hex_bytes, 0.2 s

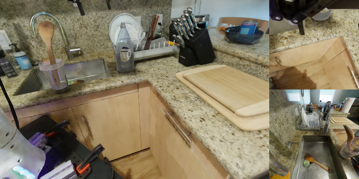R -127 21 508, 12 99 4, 99 -12 1, 89. Camera 363, -3 55 84, 100 6 0

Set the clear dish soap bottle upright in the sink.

94C87F83585B8666E5000
